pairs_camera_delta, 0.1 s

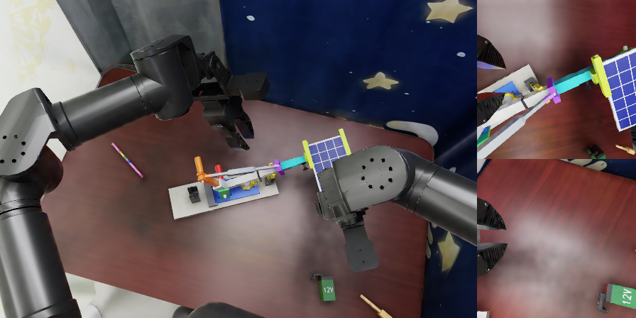R 233 103 823, 29 18 94, -93 30 23, 15. L 16 -44 890, 41 58 70, -31 82 -49, 28. Camera 969, 0 -36 -93

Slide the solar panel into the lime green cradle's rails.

R: position x=-1 y=-6 z=+1 rotation rx=+0.1 ry=-0.1 rz=+0.0 grip=+1 | L: position x=+0 y=+0 z=+0 grip=+1
